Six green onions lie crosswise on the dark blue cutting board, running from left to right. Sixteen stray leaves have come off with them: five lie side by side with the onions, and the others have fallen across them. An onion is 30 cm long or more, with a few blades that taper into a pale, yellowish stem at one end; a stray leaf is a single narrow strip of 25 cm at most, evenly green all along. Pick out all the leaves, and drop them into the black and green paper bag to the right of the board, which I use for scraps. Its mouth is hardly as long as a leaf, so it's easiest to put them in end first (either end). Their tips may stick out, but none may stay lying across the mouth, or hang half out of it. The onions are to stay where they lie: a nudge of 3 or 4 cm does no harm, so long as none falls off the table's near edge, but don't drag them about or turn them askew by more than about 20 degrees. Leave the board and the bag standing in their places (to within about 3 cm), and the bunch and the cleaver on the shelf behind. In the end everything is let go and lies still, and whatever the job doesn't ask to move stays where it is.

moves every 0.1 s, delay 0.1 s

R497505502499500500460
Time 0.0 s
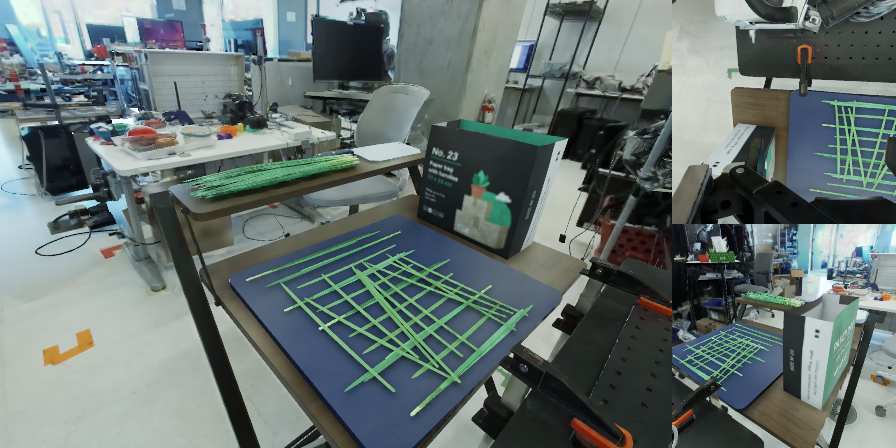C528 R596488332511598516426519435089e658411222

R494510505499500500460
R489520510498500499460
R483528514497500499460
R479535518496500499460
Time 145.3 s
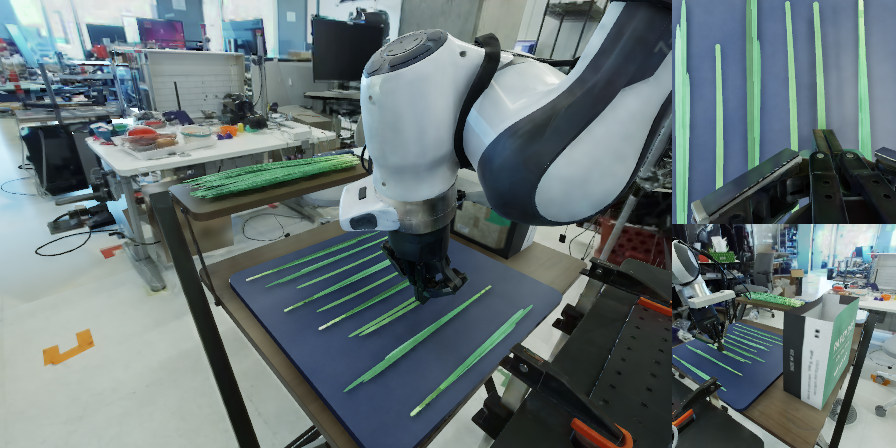C528 R536580352525594525560505420005e580425298

R529415517501521510496
R532420516501523511496
R533425515501523511496
R533432514501524511496
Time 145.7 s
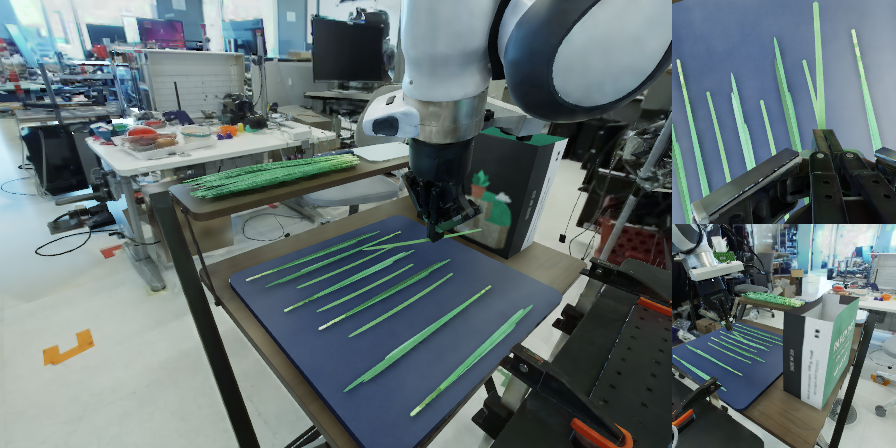C528 R540561361519595524543514411005e591414295

R532437514501524511496
R531442515501525512496
R530445516501525512496
R530447518501525512496
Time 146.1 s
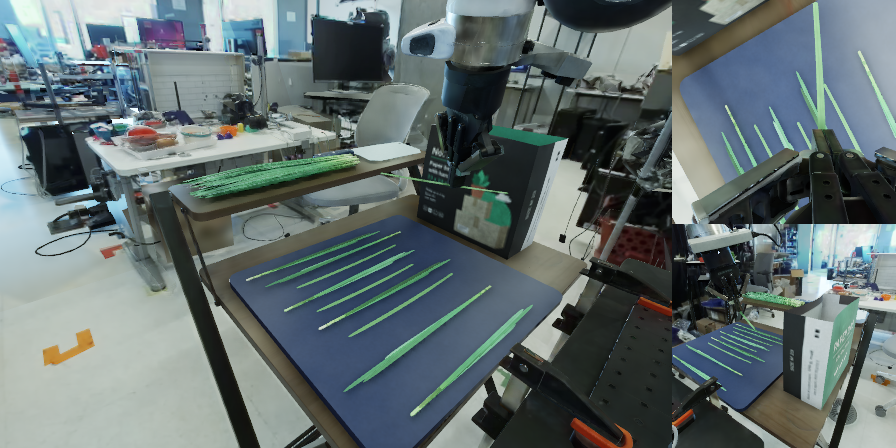C528 R548542372511597524515522404005e604405290

R529449519501524512496
R529452520501524512496
R529454520501524513496
R528456521501524513496
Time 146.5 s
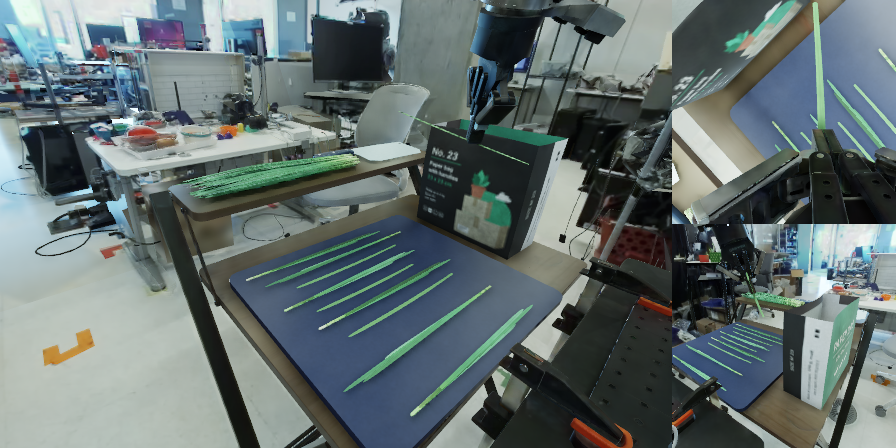C528 R555529382505597526493526404005e611402287

R527458523501524513495
R525461526501523513495
R523463528501522513495
R522468530501521513495
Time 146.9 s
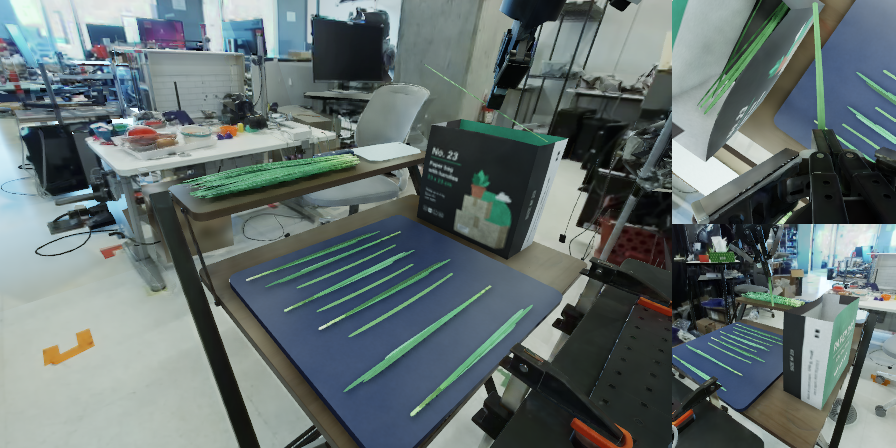C528 R564518392499596528467527409005e617400284

R521472530501520512495
R513480520501514509495
R512484521501513509495
R512487524501514510495
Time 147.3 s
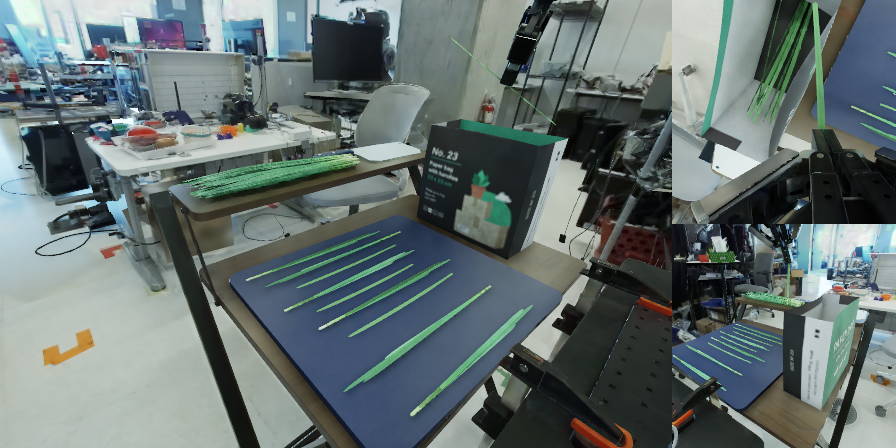C528 R571511402495595532448525418005e619400285

R516492530501515511495
R519498535501516510495
R518511536501515510495
R515522534501515509495
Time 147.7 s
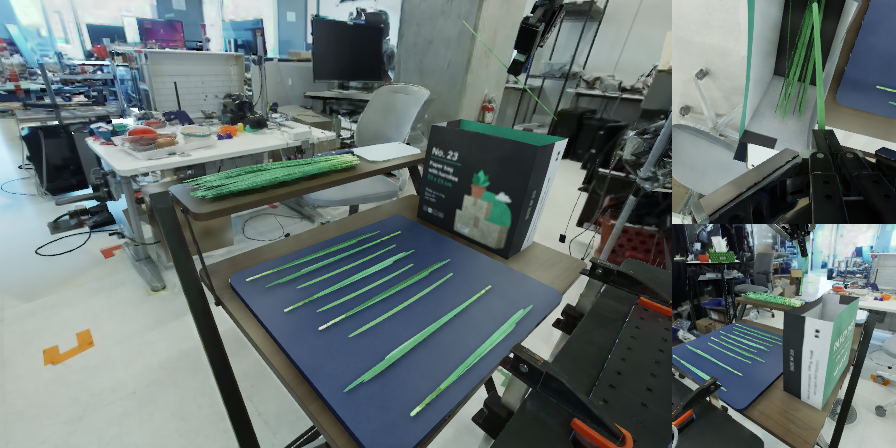C528 R578508412491593536433521429005e619401288

R509533528501514509495
R505537521501512508495
R501531515501509506495
R498526509500508505495
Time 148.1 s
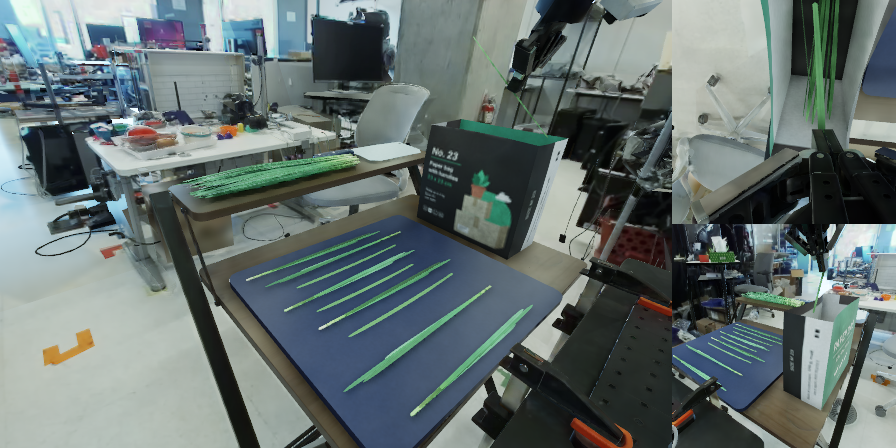C528 R583516418489592538424517438005e616403294

R495521506500506505495
R494517504500506505495
R494513503500505505495
R494511502500504504495
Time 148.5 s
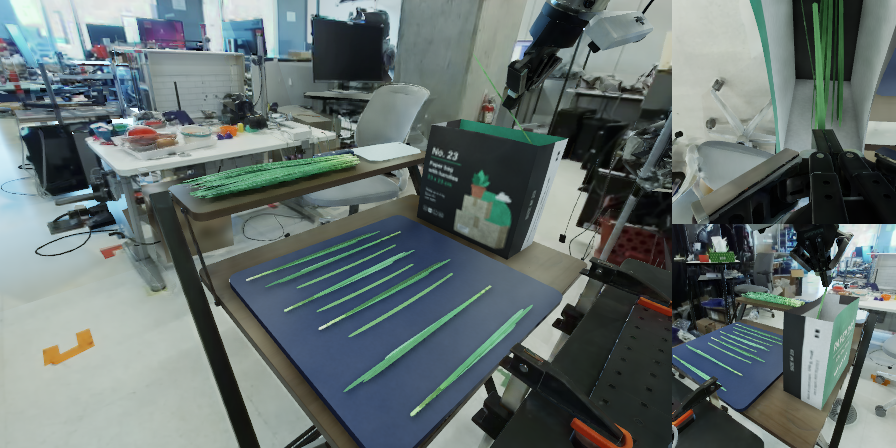C528 R584523420489591540419515443005e614406298

R494510500500503504495
R494509500500503504495
R494510499500503504495
R494508498500502503495
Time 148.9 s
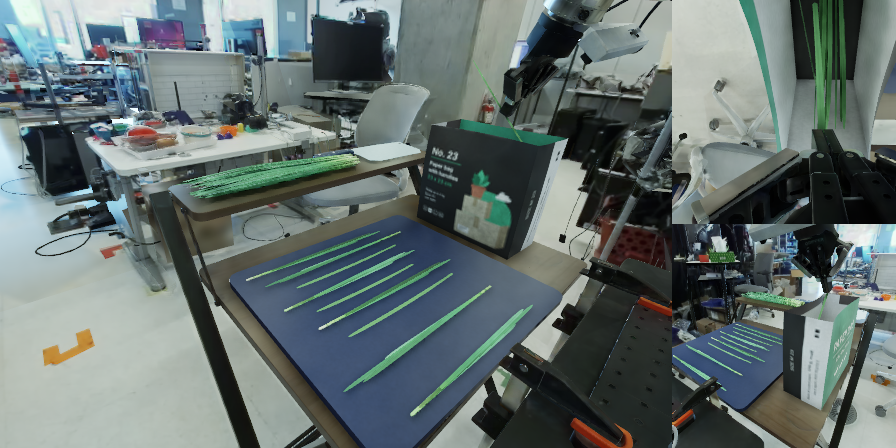C528 R583526421489590541417514446005e613408301

R495507497499502503495
R495506497499502503495
R495504497499502503495
R495502497
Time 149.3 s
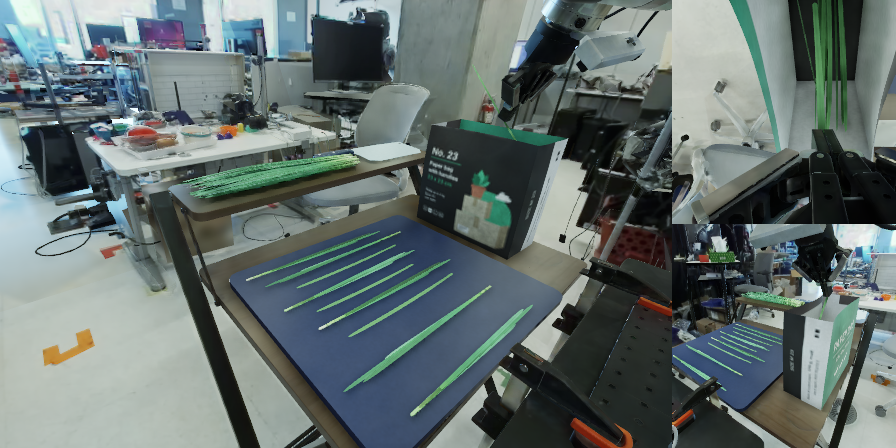C528 R583529422489590541416514447005e612408302

R494501497
R494501497
R494500497
R495500497
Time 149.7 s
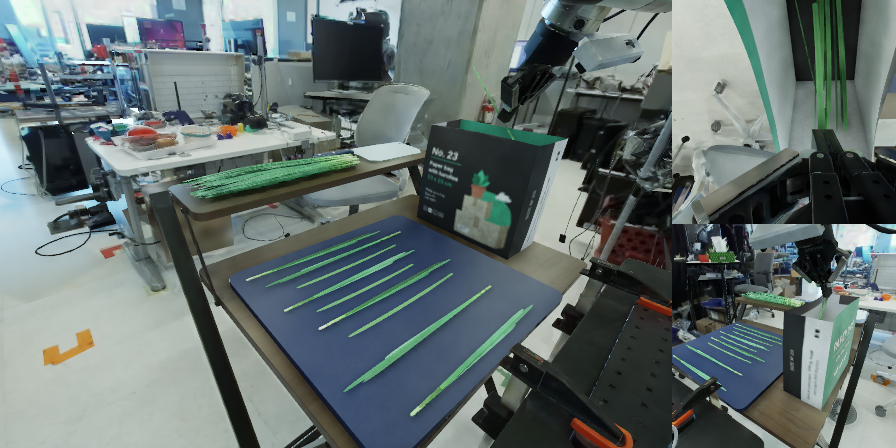C528 R583529421488590541415512448005e612409302

R497500498
hold
hold
hold
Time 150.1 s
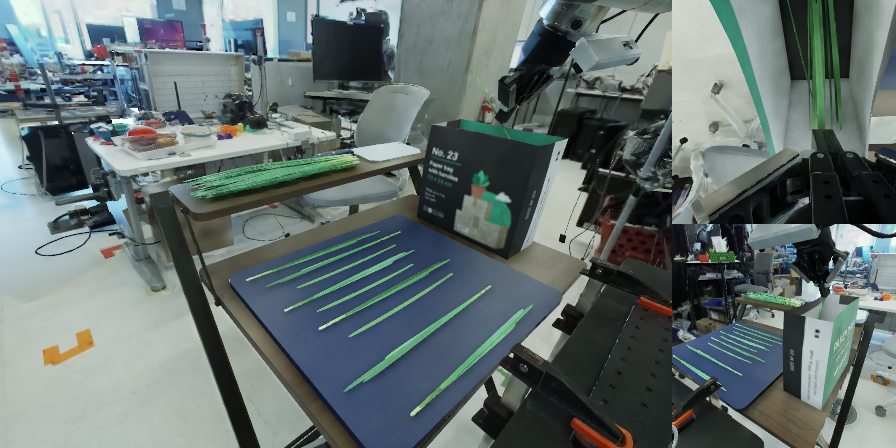C528 R582529421487590541415511449005e612409302

hold
hold
hold
hold
R501498499500499500518
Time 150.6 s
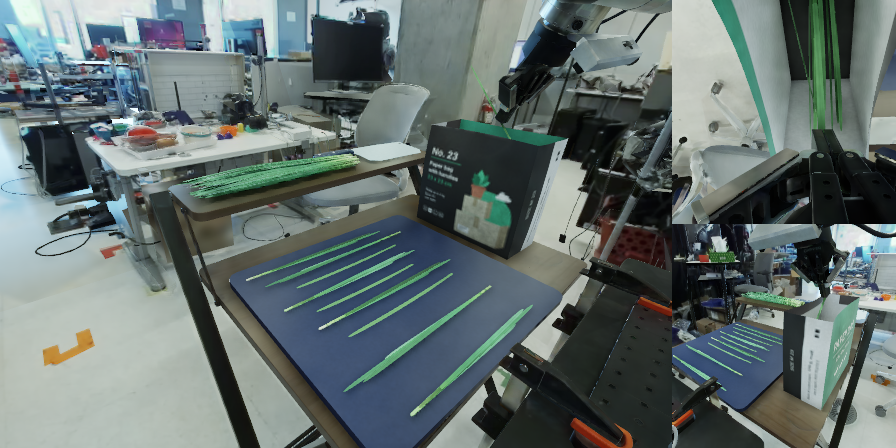C528 R582529421487590541415511448005e612409302

R500497499500499500518
R496494494500497499517
R492491488499495497507
R485490478498491495500
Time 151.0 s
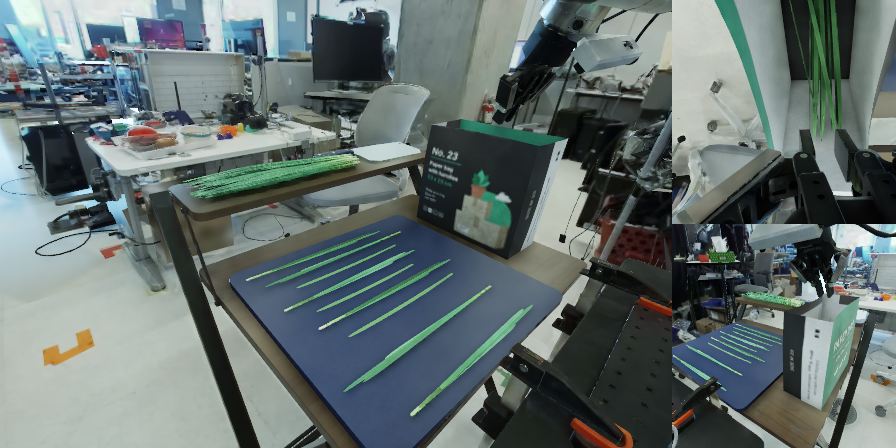C528 R581529421487590541416512447023e612408301

R480490469497487492500
R477495459496484490500
R477498454495482488500
R478504451494481487500
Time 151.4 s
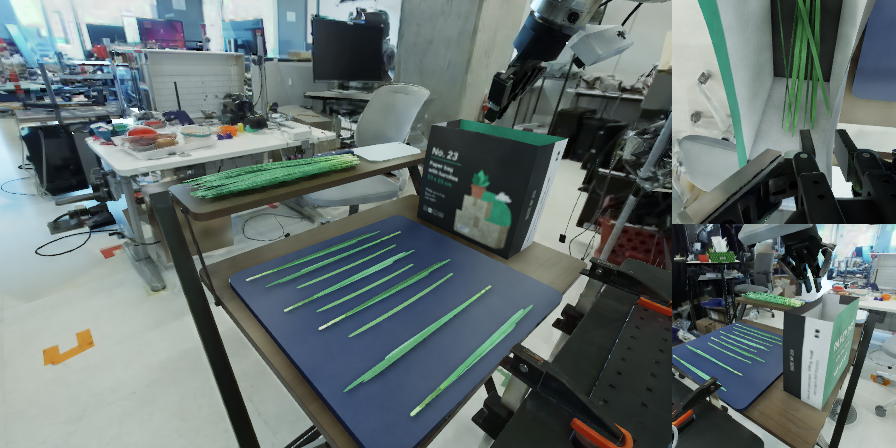C528 R573528414487591538427518434023e611407298

R479507451494481486500
R481511453494480486500
R483513455494479485500
R484515458494478484500
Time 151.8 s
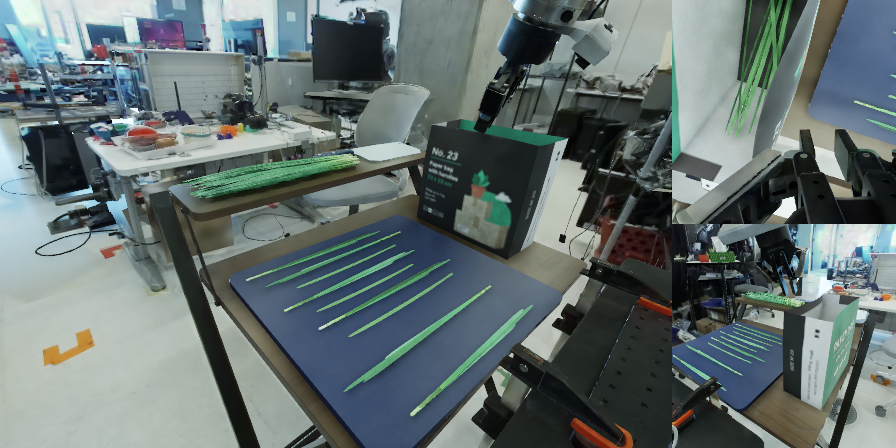C528 R565531402490594533443522420023e610405295

R485516460495477484500
R484517462495477484500
R484519463495476483500
R485521465495476483500
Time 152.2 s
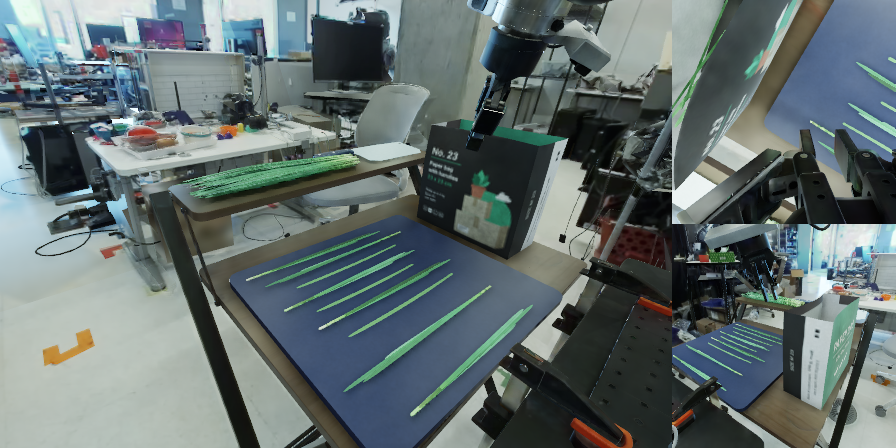C528 R558536391496596527467524409023e608405293

R485524467495476483500
R485526470496476483500
R485527472496476483500
R485528473496476482500
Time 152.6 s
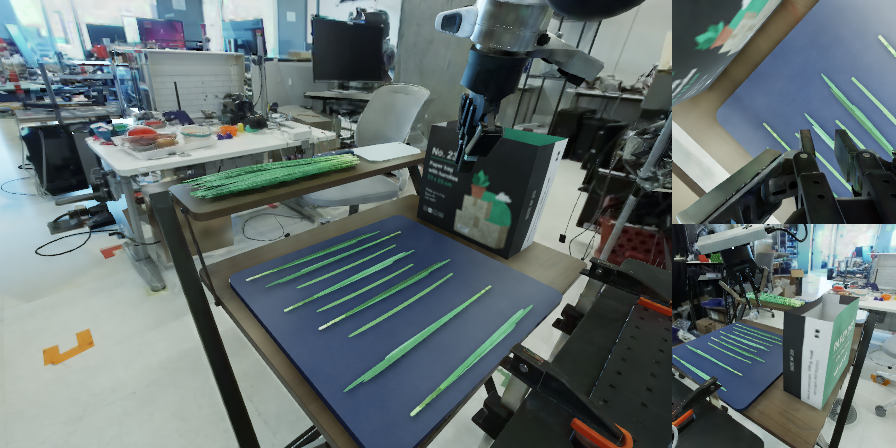C528 R551544378504597522498522402023e603407293

R484529475496476482500
R483529478497477482500
R483531479498477482500
R483532481498477483500
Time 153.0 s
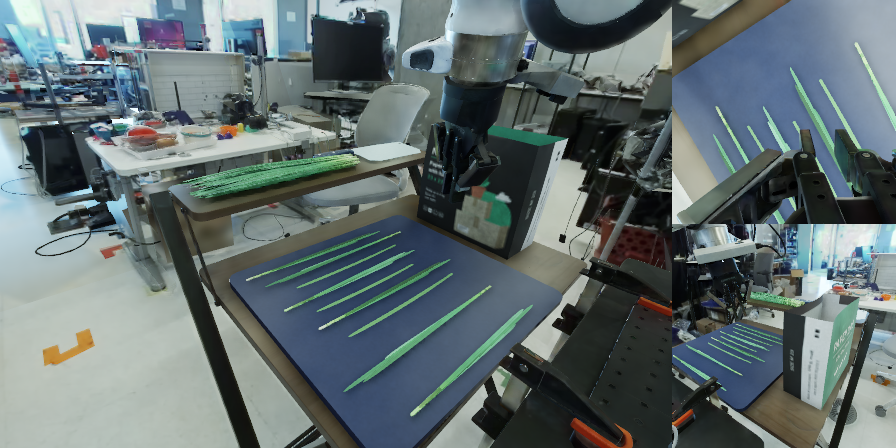C528 R545552368512597519525516404023e597410294

R483533482498477483500
R484535484498478483500
R484536485499479484500
R485538487499480485500
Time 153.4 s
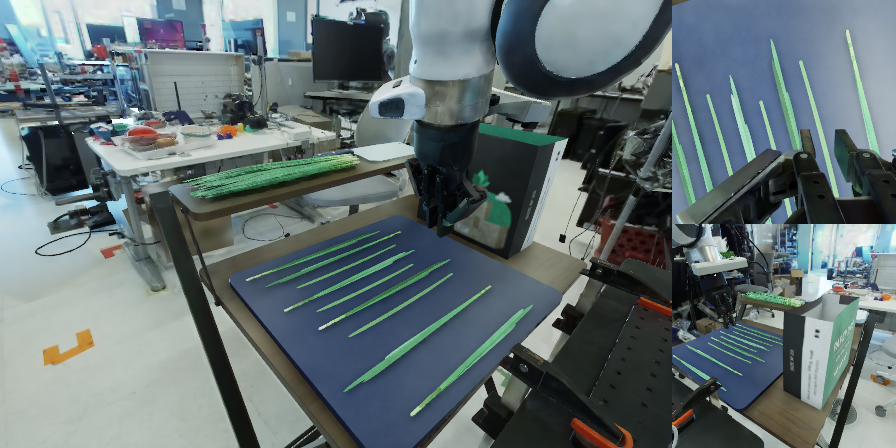C528 R540561360519596519545509411023e590414295

R486539489500481485500
R490540495501486488500
R493538500502491491500
R497528505503495493500
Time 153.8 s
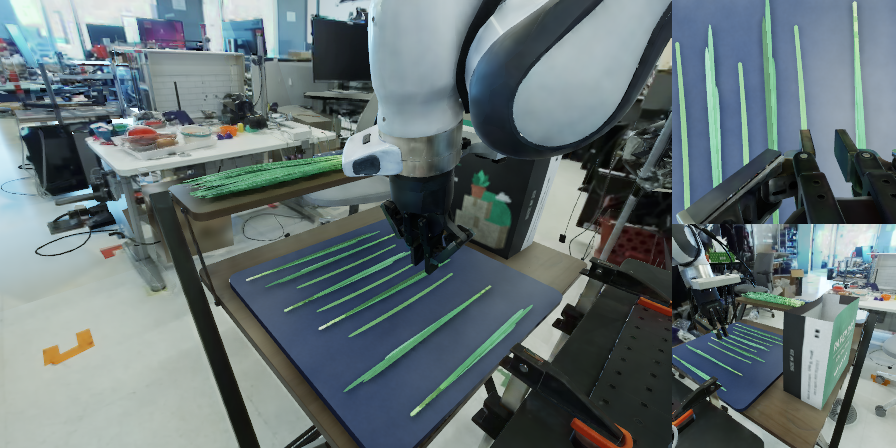C528 R535573353525595520561501420023e582421297

R499524510503498495500
R499520512504499496500
R499519512504499497500
R499517512504500498500
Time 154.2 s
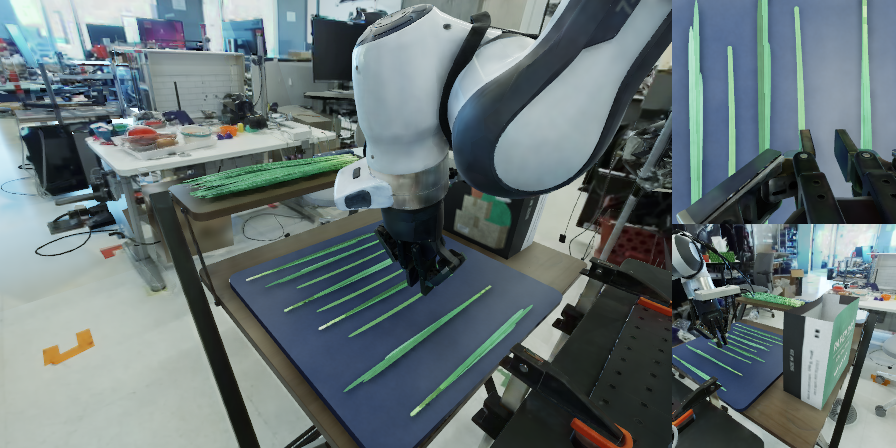C528 R535581352528594519563497423023e577427299

R499516511504500498500
R499514511505500499500
R499510511505500499500
R500509512505501499500
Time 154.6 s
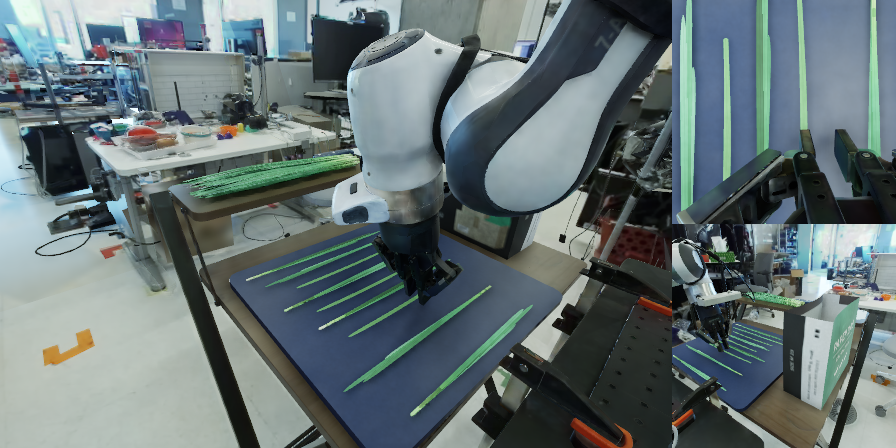C528 R535585352528594519564497423023e576430300

R500508512505501499500
R500507512505501499500
R500507512505501499500
R501506512505501499500
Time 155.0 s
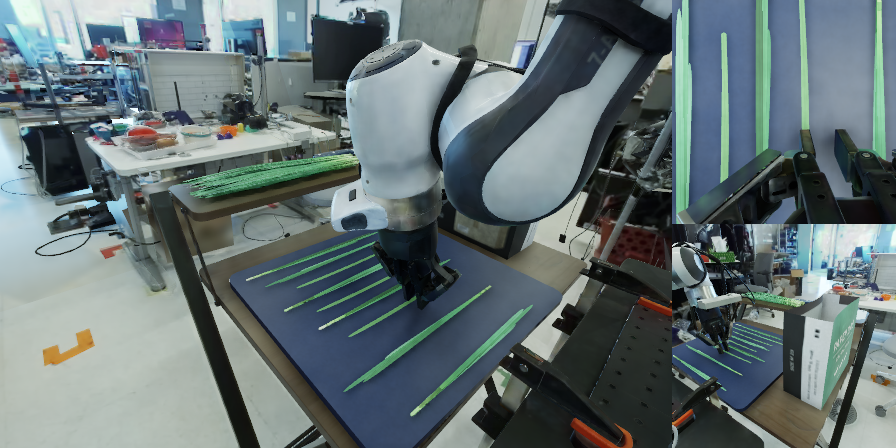C528 R534587351528594519564496423023e575431301

R501505512505501499500
R501504512505501499500
R501503512505501499500
R501502512505501499500
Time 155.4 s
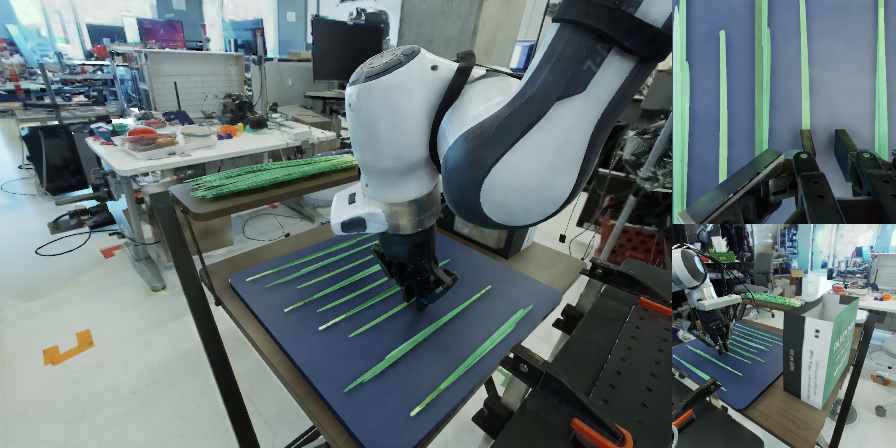C528 R534588351528594519564496423023e574432301

R501502512505501499500
R501502512505501499500
R501503511505501499500
R501503508504501499500
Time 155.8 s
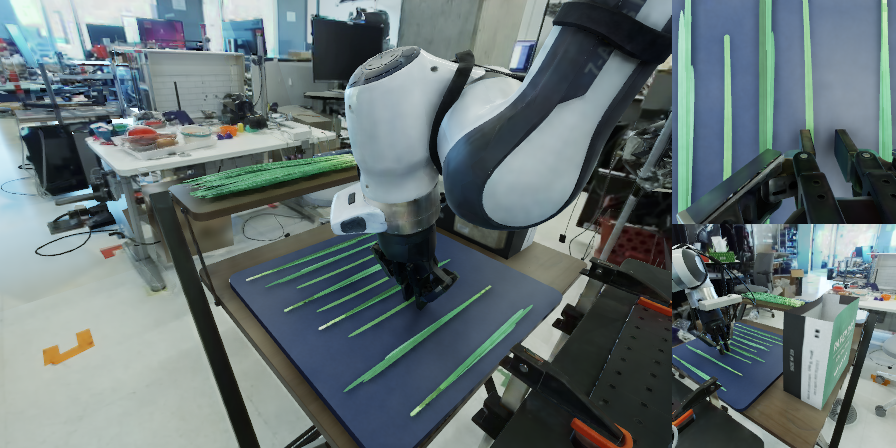C528 R535588354529593521563498423023e574432301

R499502503
hold
R499500498
hold
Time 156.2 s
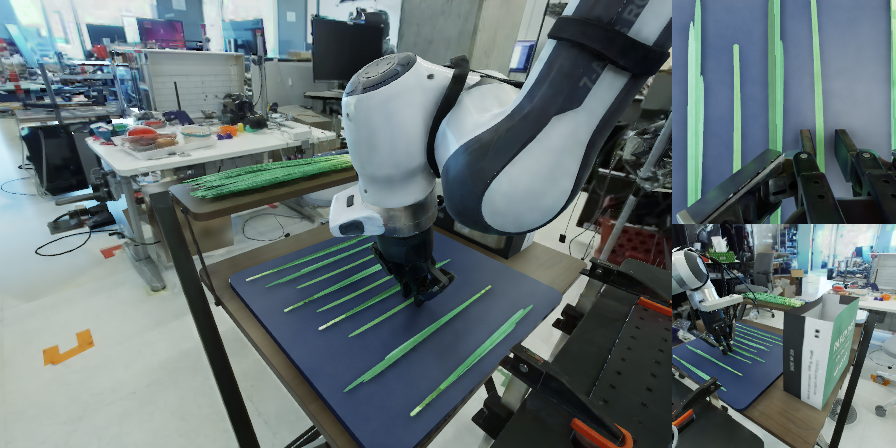C528 R535588355529593524563500422023e573433300

hold
hold
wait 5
R501500499499500500477
R501500499499500500477
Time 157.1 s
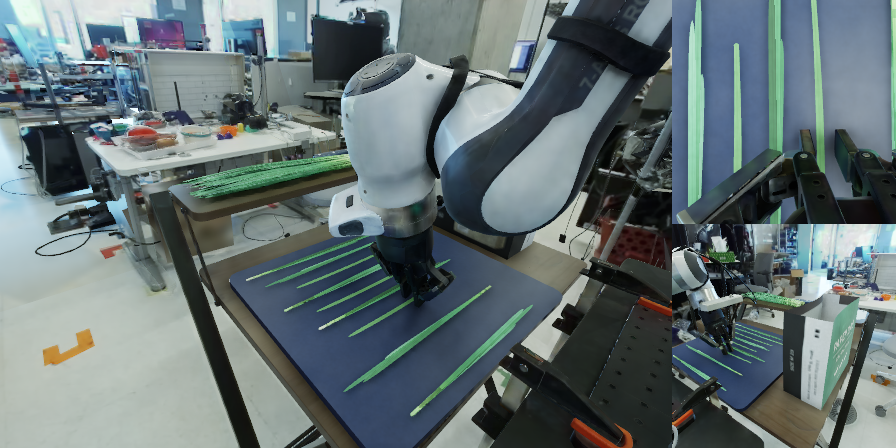C528 R534588355529593524563500422021e573433300

R501500499499500500481
R501500499499500500491
R501495499
R501490499
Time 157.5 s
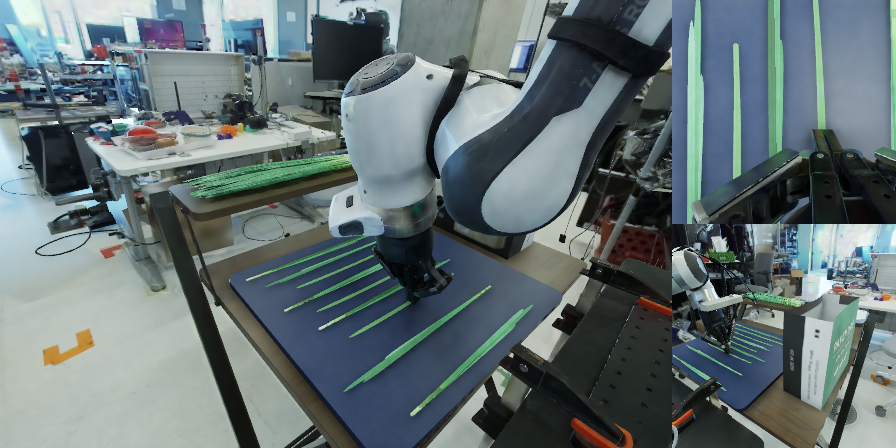C528 R534588355529593524563500422005e573433300

R502476501499501501495
R503461502500502502496
R507439507501509505496
R513421510501515508496
R521413513502521511496
R521431506501517508496
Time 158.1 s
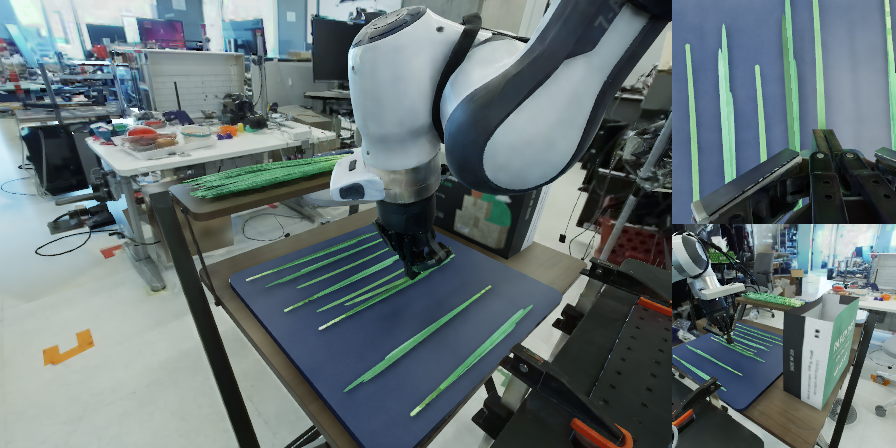C528 R534576359525594524557506418005e578426299

R524434505501518509496
R526439506501520510496
R527437510501523512496
R529435516502525513496
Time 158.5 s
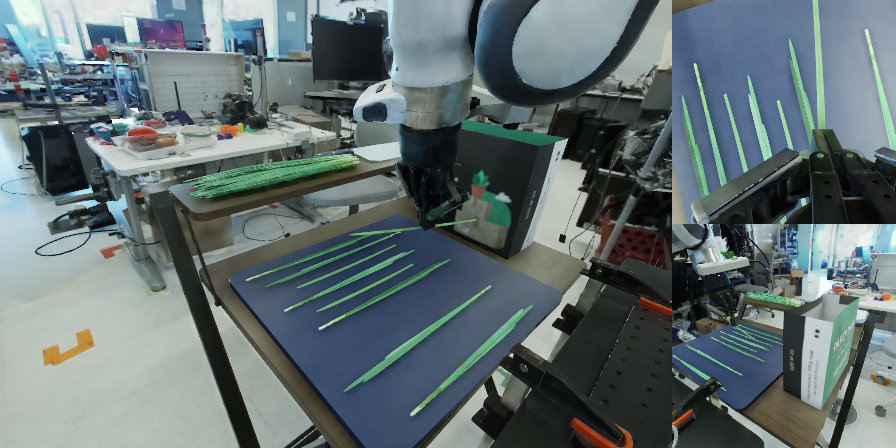C528 R538559365520595523540514409005e590415296

R531435519502525513495
R533438521502526513495
R533441520502526514495
R533445521502526514495
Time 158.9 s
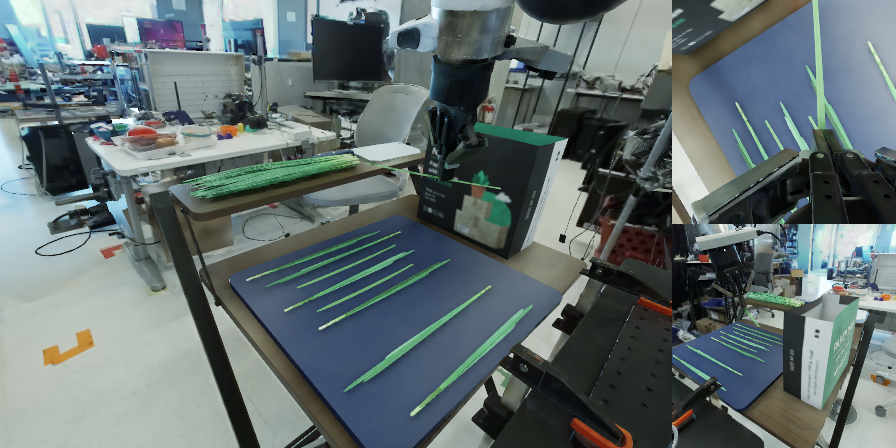C528 R544542375512597523515521403005e601407292

R532448522502525514495
R532451523503525514495
R531453525503525515495
R531457526503525515495
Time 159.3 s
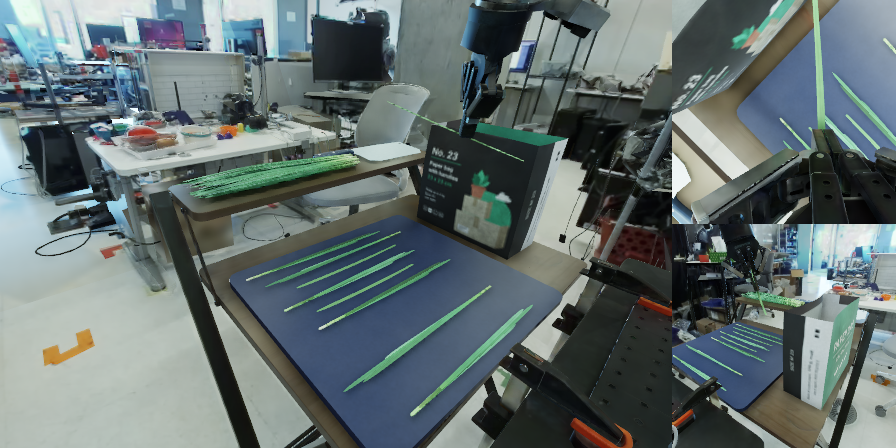C528 R553528385505597525487525404005e609403289

R530459528503524515495
R529464530503522515495
R527467531503521514495
R519475523503516511495
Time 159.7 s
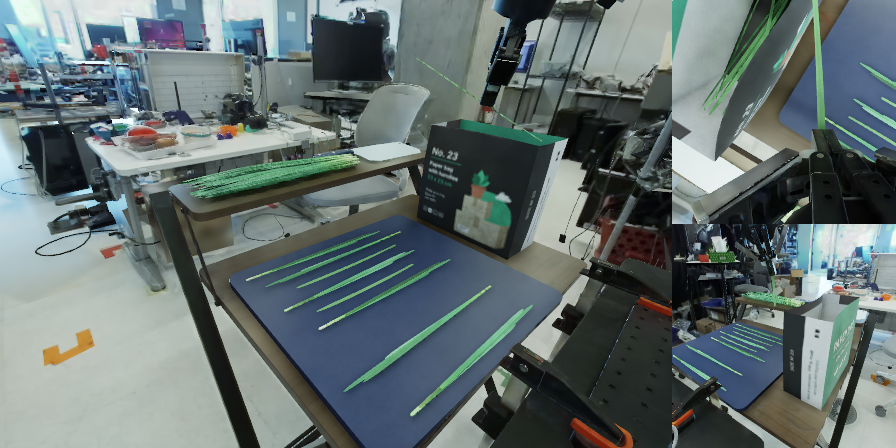C528 R562518395499596527462525411005e615401286

R518478525503515510495
R518480527503516511495
R514484522502512509495
R518487527502513509495
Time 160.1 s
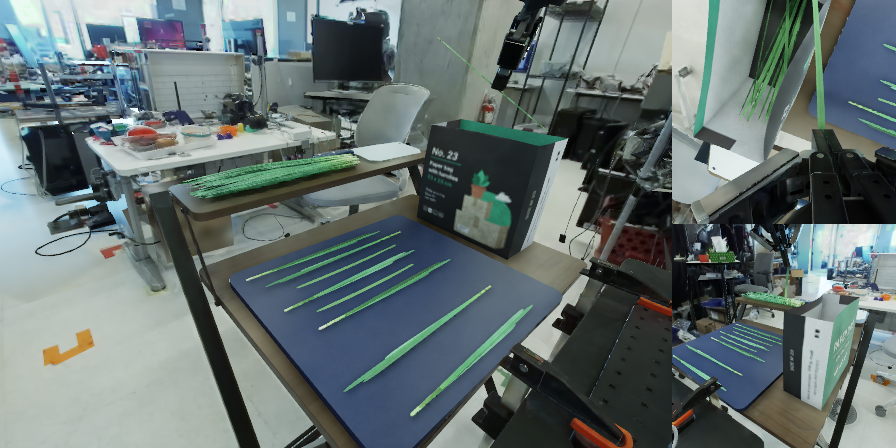C528 R569513403495595531446523419005e617400286

R520490531503514509495
R523499537503516510495
R525507540503516510495
R522520537503516510495
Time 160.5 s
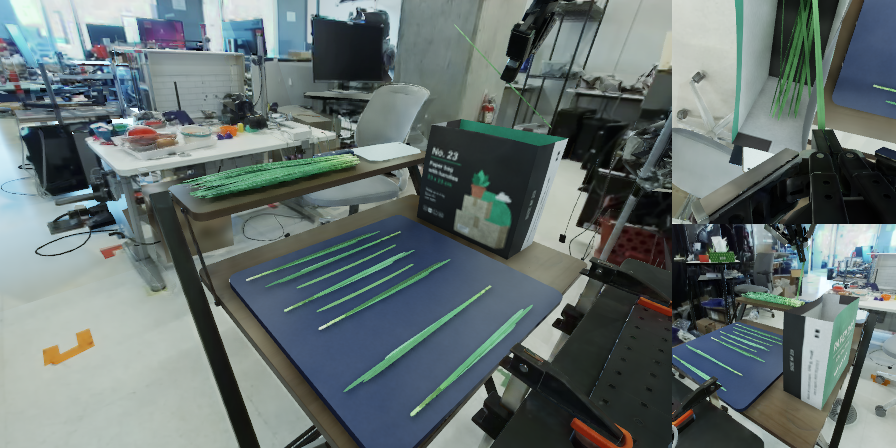C528 R575510410491594534433520428005e618401289

R516527532503514509495
R510525524503510507495
R504523518503508505495
R501519514502506505495
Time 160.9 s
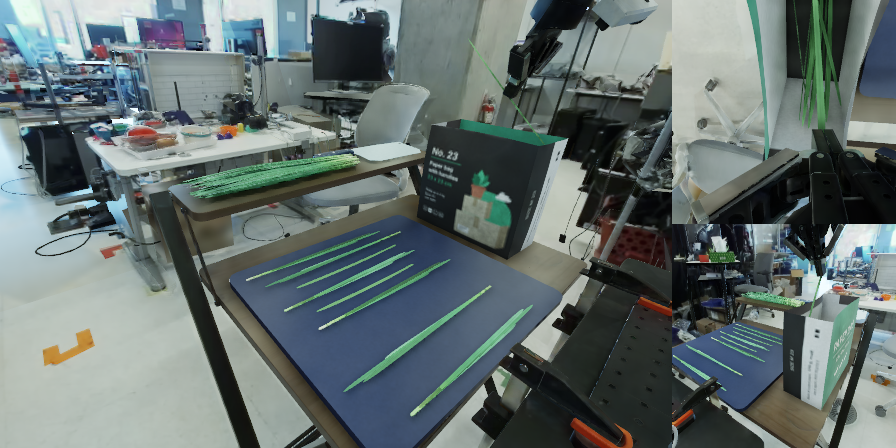C528 R581518418489592537422516439005e615404295

R499515511502505505495
R499511509502504504495
R500508508502503503495
R499506507502503503495
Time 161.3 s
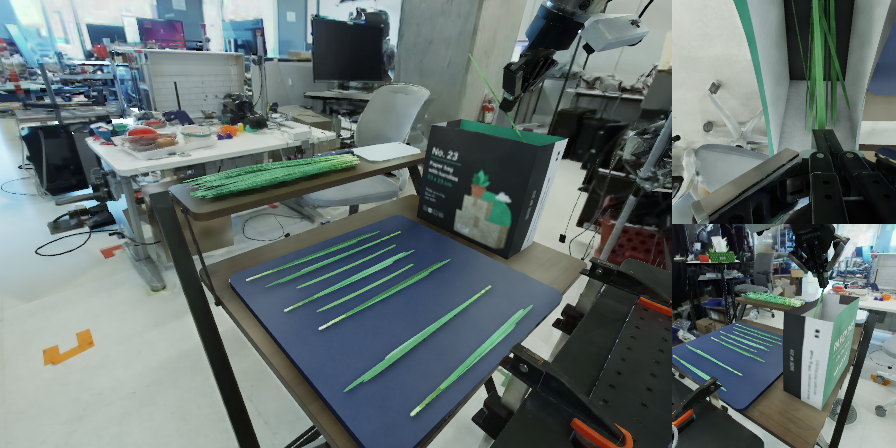C528 R582524420489591539419514444005e613406299

R499506506502503503495
R499506505502503503495
R499504504501503503495
R499504504501503503495
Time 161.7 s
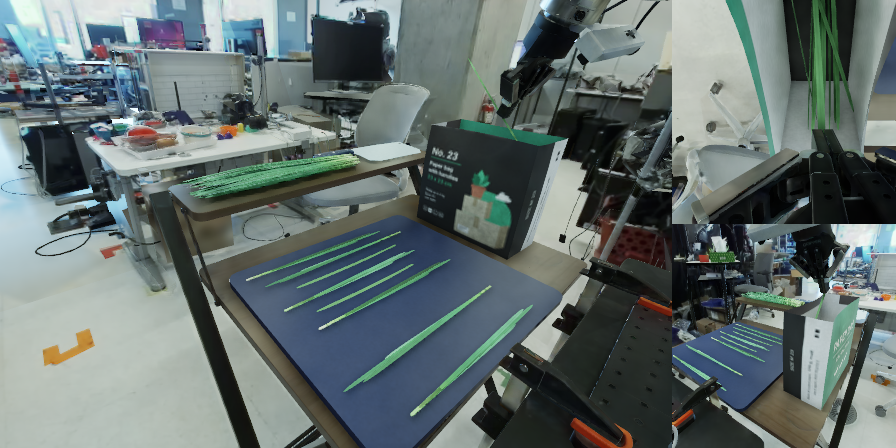C528 R582527420488591540417513446005e612408301

R499503503501502503495
R499501504501502503495
R500499503
R500497503
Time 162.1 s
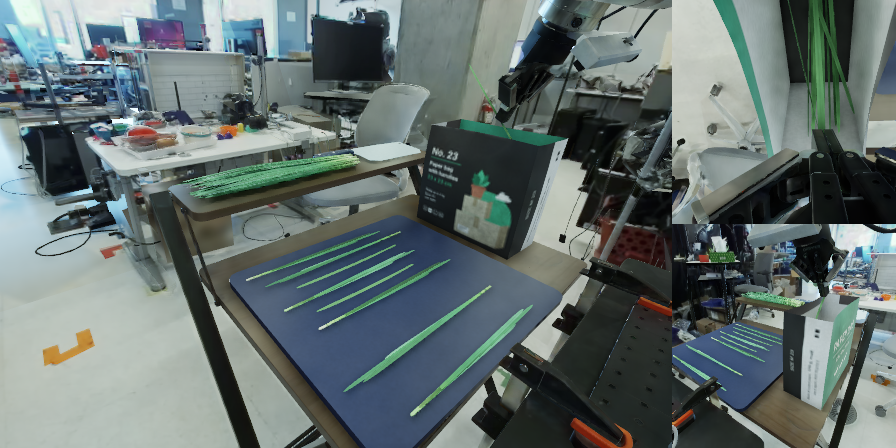C528 R582529420488591540416512447005e612408302

R500496504
R499496503
R499496503
R499497503
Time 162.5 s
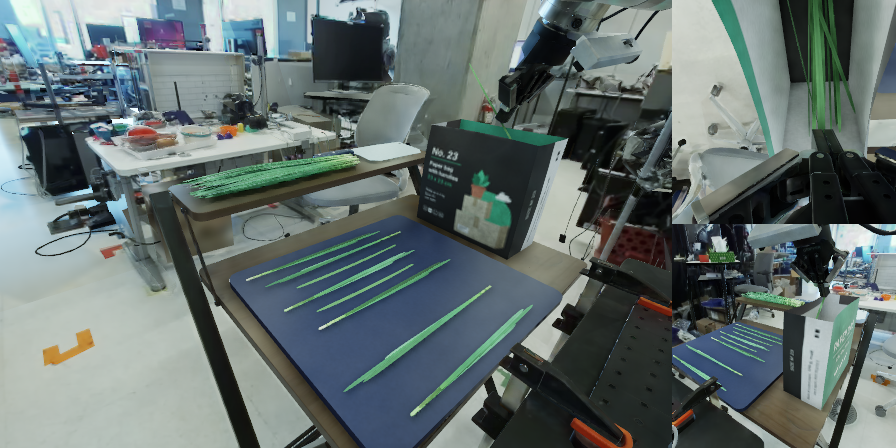C528 R582529421488591540415511448005e612408302

R500497502
R500498502
hold
hold
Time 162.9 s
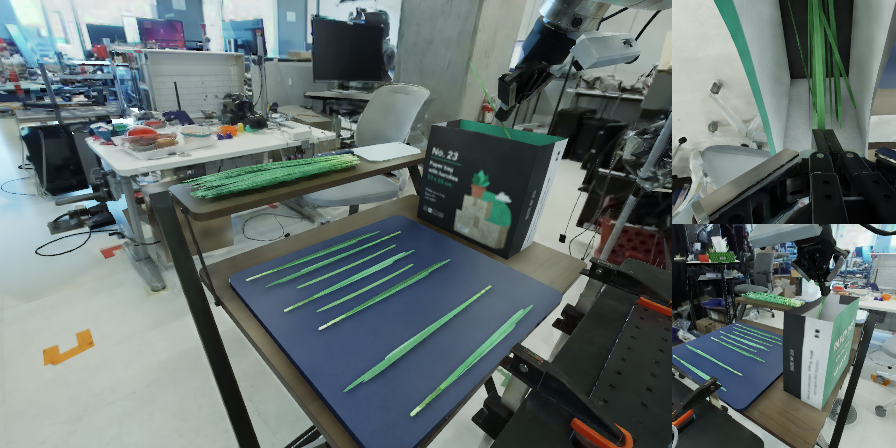C528 R582528421487590541415511448005e612409302

hold
hold
hold
R500499499500500500518
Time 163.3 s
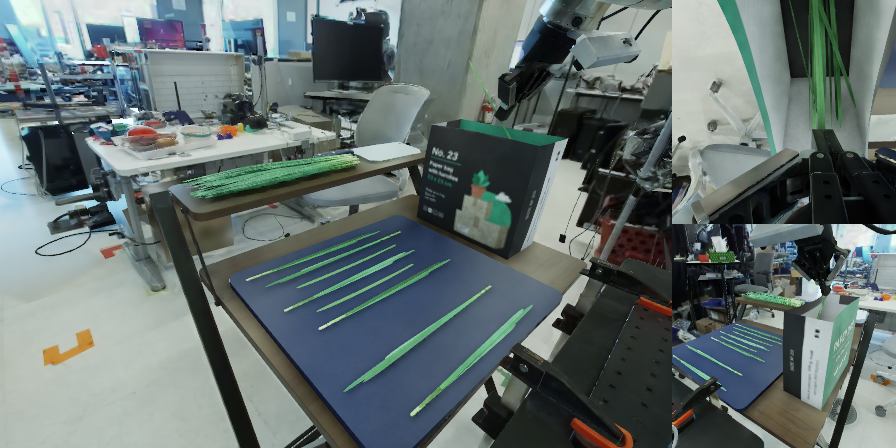C528 R582528422487590541415511448005e612409302

R500498499500500500518
R495494495500497498517
R490491490499495497507
R482491481498491494500
